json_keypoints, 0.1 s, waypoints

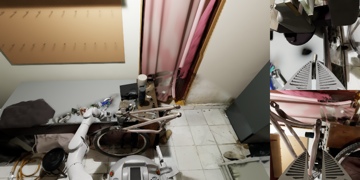R 348 -189 853, 99 15 0, 1 -11 -99, 42. L 711 235 751, 35 -28 -89, -93 1 -36, 9. Camera -53 17 2009, 67 -3 -74, -5 -100 0
{"right": {"points": [229.1, -208.1, 853.6, 347.2, -186.2, 884.3, 348.1, -192.8, 822.5]}, "left": {"points": [669.5, 269.0, 858.7, 697.7, 235.1, 746.2, 724.5, 234.8, 756.7]}}

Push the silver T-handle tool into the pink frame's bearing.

{"right": {"points": [229.3, -208.2, 853.5, 347.4, -186.3, 884.2, 348.3, -192.9, 822.3]}, "left": {"points": [660.9, 275.3, 902.7, 692.2, 242.4, 791.2, 710.9, 242.2, 798.3]}}
